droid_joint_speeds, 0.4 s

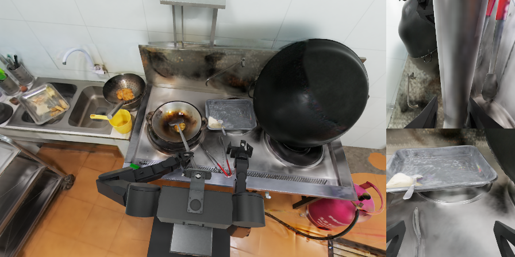R joints 1 4 -3 -113 -5 0 43, 445 -234 158, 93 -1 -36, -1 -100 0, 99. L joints 23 -43 -69 102 -44 15 -1, 357 42 127, 56 -83 -4, -15 -5 -99, 32. Camera -170 11 1309, 52 3 -86, 10 -100 2

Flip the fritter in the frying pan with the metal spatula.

[0.00, 0.00, 0.00, 0.00, 0.00, 0.00, 0.00, 0.01, -0.16, -0.30, 0.00, 0.15, -0.01, 0.20, 0.05, 0.40]
